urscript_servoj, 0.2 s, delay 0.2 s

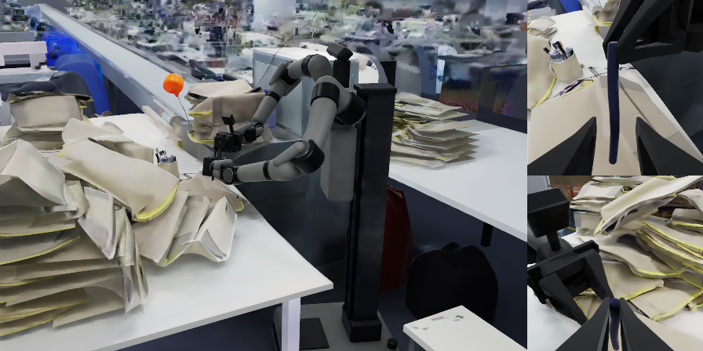R joints -61 66 -94 -106 60 -39 -12, 422 -94 232, 57 81 -9, 82 -57 0, 8. L joints -36 44 -58 -100 35 -14 -39, 431 -54 182, 7 -98 -20, -99 -4 -14, 32. Camera 443 1799 812, -10 -93 -34, -99 10 0
servoj([-1.0690, 1.1592, -1.6491, -1.8496, 1.0535, -0.6819, -0.2130]) # right
rq_move(232) # right
servoj([-0.6343, 0.7706, -1.0094, -1.7427, 0.6036, -0.2517, -0.6763]) # left
rq_move(165) # left

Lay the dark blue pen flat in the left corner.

rq_move(255) # right
servoj([-0.6354, 0.7427, -1.0105, -1.7349, 0.5964, -0.2406, -0.6656]) # left
rq_move(164) # left
